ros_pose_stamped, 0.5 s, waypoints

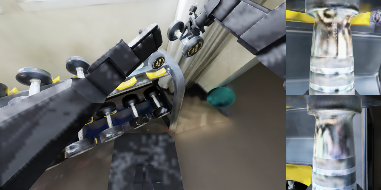R 759 -233 179, 26 43 -86, 36 -87 -33, 32. L 737 -36 94, 48 -13 -87, 39 -85 34, 32. Base. Camera 215 25 420, 51 -2 -86, -2 -100 1
right_pose: {position: {x: 0.7587, y: -0.2334, z: 0.1793}, orientation: {x: -0.953, y: -0.153, z: -0.170, w: 0.201}}
right_gripper: {position: 0.0319}
left_pose: {position: {x: 0.7372, y: -0.0364, z: 0.0943}, orientation: {x: 0.936, y: 0.240, z: 0.225, w: 0.125}}
left_gripper: {position: 0.0318}
base: {forward: 0.0000, left: 0.0000, turn_left: 0.000}

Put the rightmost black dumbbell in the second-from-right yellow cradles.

right_pose: {position: {x: 0.7585, y: -0.2332, z: 0.1779}, orientation: {x: -0.953, y: -0.153, z: -0.170, w: 0.201}}
right_gripper: {position: 0.0000}
left_pose: {position: {x: 0.7333, y: -0.0463, z: 0.0931}, orientation: {x: 0.938, y: 0.231, z: 0.224, w: 0.126}}
left_gripper: {position: 0.0000}
base: {forward: 0.0000, left: 0.0000, turn_left: -0.001}
